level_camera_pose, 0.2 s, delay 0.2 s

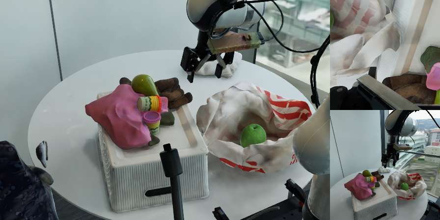R 107 711 1163, -12 99 5, -90 -9 -42, 83. Camera 1017, 0 57 82, 100 0 0
R527678541488599505410491458083

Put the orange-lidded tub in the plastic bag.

R509678544485599499408485465083
